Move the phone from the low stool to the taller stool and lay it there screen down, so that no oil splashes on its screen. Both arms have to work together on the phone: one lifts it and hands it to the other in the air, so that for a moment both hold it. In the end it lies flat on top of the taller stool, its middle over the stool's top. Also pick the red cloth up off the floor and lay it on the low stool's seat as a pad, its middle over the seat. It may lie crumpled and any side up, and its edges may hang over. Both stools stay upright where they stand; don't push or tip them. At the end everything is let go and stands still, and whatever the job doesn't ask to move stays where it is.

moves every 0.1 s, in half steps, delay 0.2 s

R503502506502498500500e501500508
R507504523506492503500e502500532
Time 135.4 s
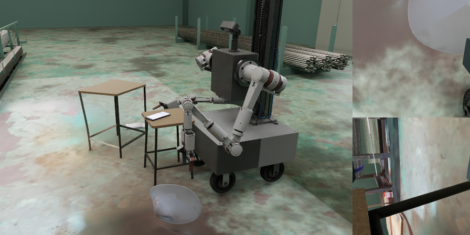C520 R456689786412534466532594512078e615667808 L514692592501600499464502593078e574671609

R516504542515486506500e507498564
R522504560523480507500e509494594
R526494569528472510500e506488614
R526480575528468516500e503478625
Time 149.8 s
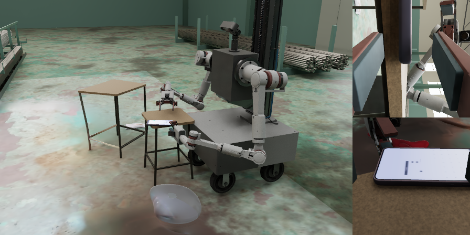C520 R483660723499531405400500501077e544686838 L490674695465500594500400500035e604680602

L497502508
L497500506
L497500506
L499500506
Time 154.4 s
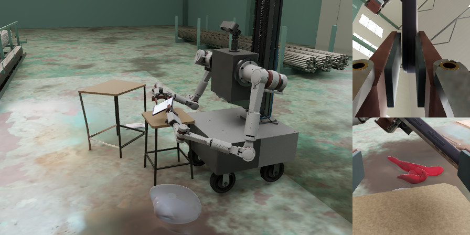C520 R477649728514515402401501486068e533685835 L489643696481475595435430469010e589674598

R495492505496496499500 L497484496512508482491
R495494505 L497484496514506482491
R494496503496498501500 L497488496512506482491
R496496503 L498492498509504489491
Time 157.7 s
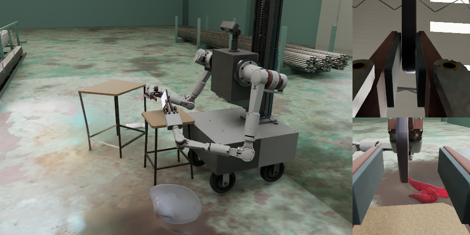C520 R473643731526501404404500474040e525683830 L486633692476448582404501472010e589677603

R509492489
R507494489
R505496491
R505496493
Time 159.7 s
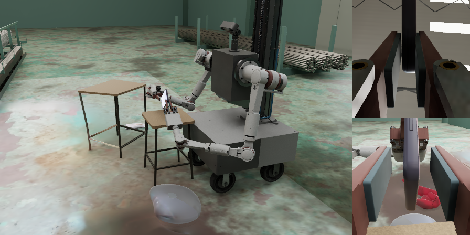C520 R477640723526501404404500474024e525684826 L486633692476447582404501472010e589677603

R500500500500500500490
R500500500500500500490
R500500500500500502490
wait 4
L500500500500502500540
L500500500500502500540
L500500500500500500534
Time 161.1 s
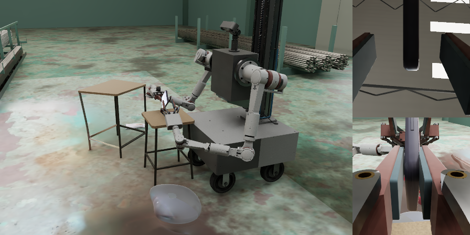C520 R477641722527502404404500473010e525684826 L486633692476447582404501473049e589676603

hold
R499494504 L501498496500500500529
R499490506 L503494492500500500529
R497490506 L503494492500500500520
R497492508 L503496492500500500505
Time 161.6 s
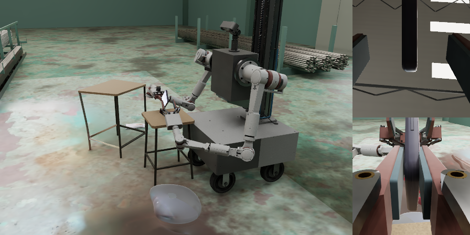C520 R477640723527502404404500473010e525684826 L486633692477447582404501473066e589676603

R497492508 L501498492
R499492506 L501498494
R499492504 L501496496
R499494504 L501496494
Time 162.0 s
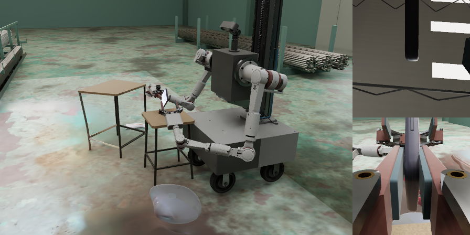C520 R477639724527502404404500473010e524684826 L487632691477447582404501473078e590676602

R499494504 L501498494
R499494504 L501498496
R499494504 L501498496
R498496502 L501498496
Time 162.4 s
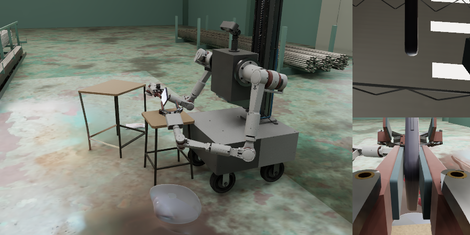C520 R476637725527502404404500473010e523683827 L487632690477447582404501473078e590676601

R498496502
R499496504 L502498498
R499498504 L501498496
R498496502 L501498496
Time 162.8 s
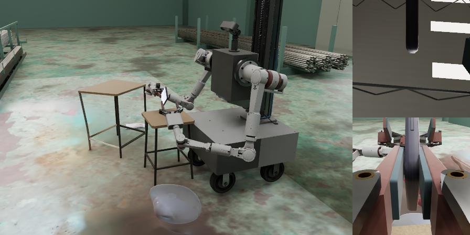C520 R476636726527502404404500473010e523683827 L487631689477447582404501473078e590676601

R500496502
R500496502 L500498498
R498496502 L501498496
R499496504 L501498496
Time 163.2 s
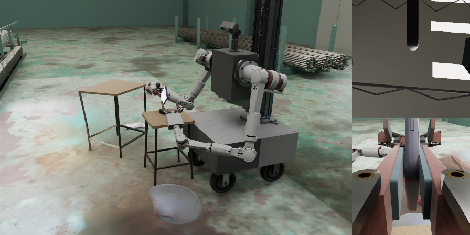C520 R476636726527502404404500473010e522683827 L488631689477447582404501473078e590676600

R499496504 L501500496
hold
hold
hold
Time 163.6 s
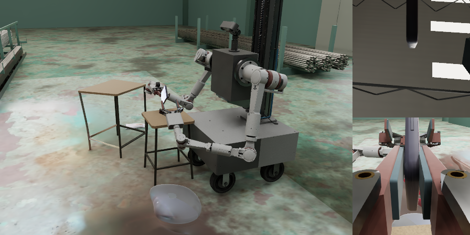C520 R476635727527502404404500473010e522683828 L488631688477447582404501473078e591675600

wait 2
R492502503502502498490e498500500
R468506517504508497490e492496503
R434508537507514495490e485492506
R403510562513522492490e475488509
R378508585515530490490e470484514
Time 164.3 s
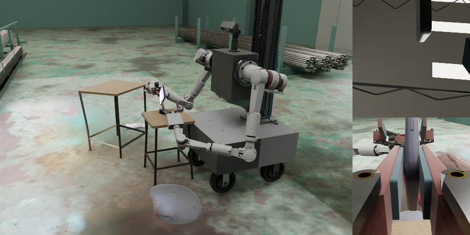C520 R471636730523504403403502477010e521682828 L488631688477447582404501473078e591675600

R362506610514538484490e466482519
R351504636513542480490e463478523
R349500664511546476490e457472526
R354494688506550471490e455470528
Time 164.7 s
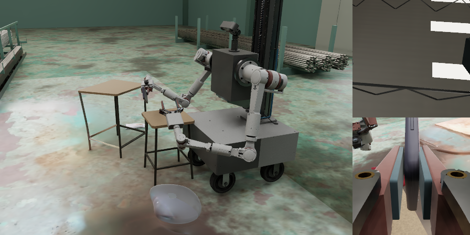C520 R445638750500514401401514502010e514679831 L488631688477447582404501473078e591675600

R369492708501552465490e454466531
R387490723495552462490e454462535
R410488730486550459490e455460537
R435490729478550459490e459458538
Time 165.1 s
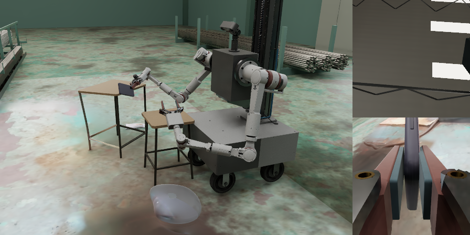C520 R415638791468522408415537538010e505672837 L488631688477447582404501473078e591675600

R460492722472546457490e463456539
R484496706466540458490e463454541
R502496688462536461490e467456541
R516500663459530463490e473456540
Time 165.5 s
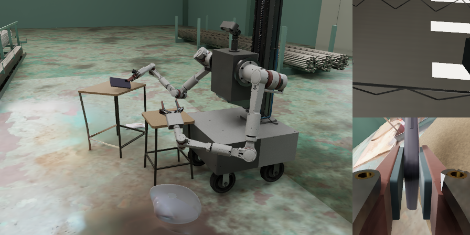C520 R403638838445522420450569553010e496663845 L488631688477447582404501473078e591675600

R525502640455524468490e477460539
R530502615456518472490e483462537
R533500592458514475490e487466534
R530500573461510481490e488470530
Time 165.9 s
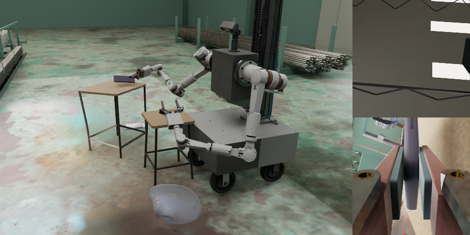C520 R407639871434515427483592534010e491655853 L488631688477447582404501473078e591675600

R528500555466506487490e491474525
R524498539472502490490e495478521
R516498526481500493490e496484517
R508498515489500495490e497490510
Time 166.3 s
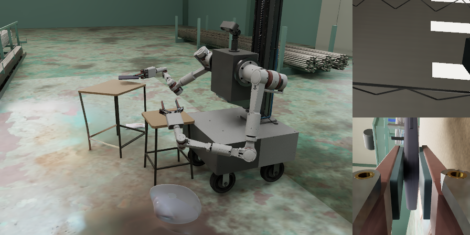C520 R414639885431505428499600508010e489649859 L488631688477447582404501473078e591675600

R503498506e498496502
hold
hold
hold
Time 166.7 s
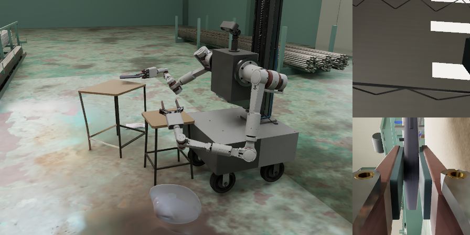C520 R415639888430502428502600501010e488647861 L488631688477447582404501473078e591675600

hold
R502512500
R502524500
R500528500
R500530498
R500530498
R502530500
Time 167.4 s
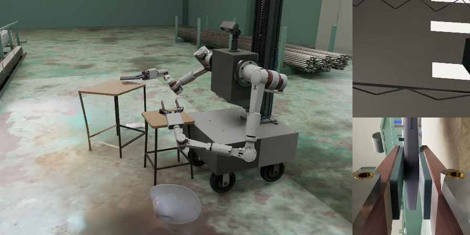C520 R416642888431502428501600501010e490648861 L488631688477447582404501473078e591675600

R502526500
R500518498
R500512500
R500508500
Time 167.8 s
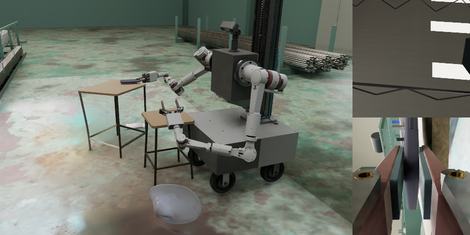C520 R416648888431502428501600501010e492650861 L488631688477447582404501473078e591675600

R500506500
R500502500500500500530
R500500500500500500530
R500500500500500500525
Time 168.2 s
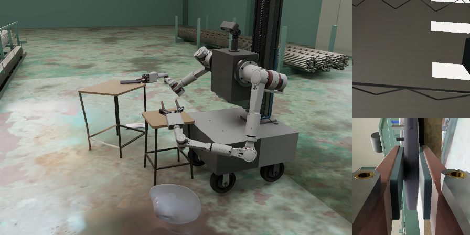C520 R416650888431502428501600501012e492651862 L488631688477447582404501473078e591675600

R500500500500500500507
hold
hold
hold
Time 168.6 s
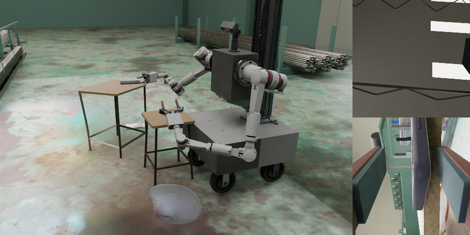C520 R416650888431502428501600501039e493651862 L488631688477447582404501473078e591675600

R509500507
R516502516
R519500522
R519500522
R514500516
R514500514
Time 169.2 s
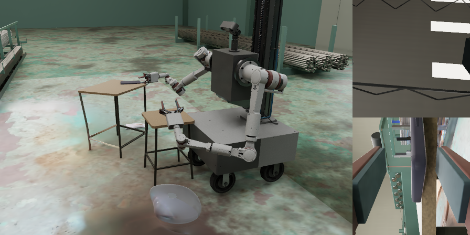C520 R419650891431501428501600501039e494651864 L488631688477447582404501473078e591675600

R514500514
R514500516
R514500514
R512500513
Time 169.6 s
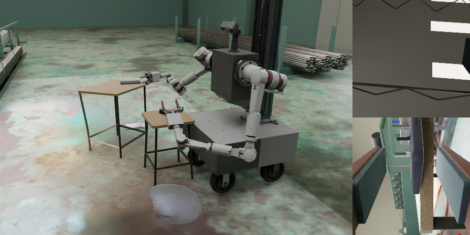C520 R422650894431501428501600501039e496650867 L488631688477447582404501473078e591675600

R510500511
R510500511
R507500507
R505498505
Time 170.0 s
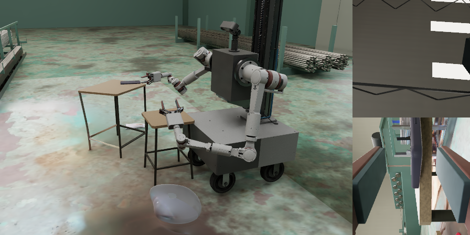C520 R424650896431501428501600501039e498650869 L488631688477447582404501473078e591675600

R505496505
R507494507
R507496505
R505496505
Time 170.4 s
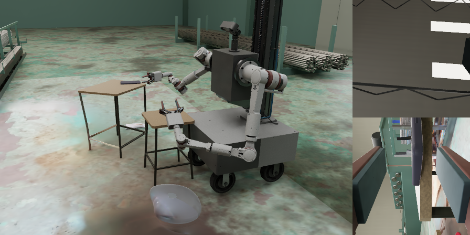C520 R425649897431501428501600501039e498650870 L488631688477447582404501473078e591675600

R505496505
R505498505
R505498505
R503496506
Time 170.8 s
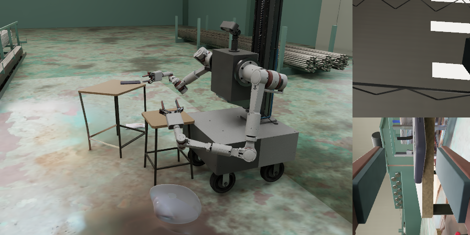C520 R426649898431501428501600501039e499649871 L488631688477447582404501473078e591675600

R503496506
R505496505
R505498503
R505498503
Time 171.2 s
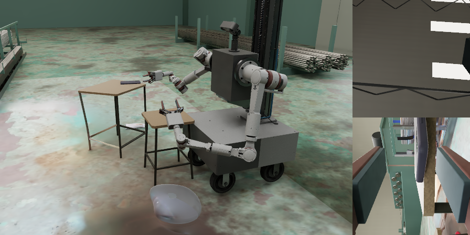C520 R427648900431501428501600501039e499649872 L488631688477447582404501473078e591675600

R505498505
R505498505
hold
hold
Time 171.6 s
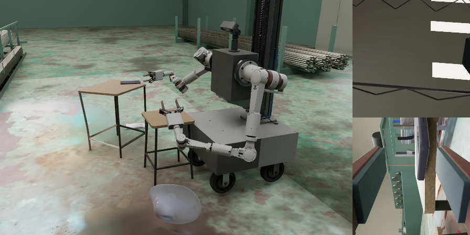C520 R428647900431501428501600501039e500648873 L488631688477447582404501473078e591675600

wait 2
L500502500498498502500e500500498
L502512500493496507500e501498496
L504528497486494512500e505496489
L503544494476488517500e510494483
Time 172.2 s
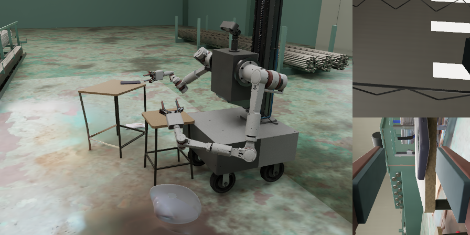C520 R428647901431501428501600501039e500648873 L488631688477448582404499472078e591675599

L505556491471486524500e513492478
L508568485466486531500e515490474
L507584479458484534500e518488469
L508594469453484539500e523486464
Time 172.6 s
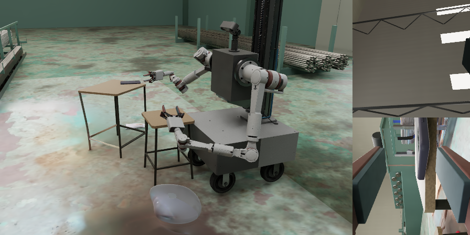C520 R428647901431501428501600501039e500648873 L489641687477460589408479466078e593674596

L508602458447486544500e523484463
L509610444444488546500e525480460
L509616430440492549500e527478458
L509620416436498549500e525476458
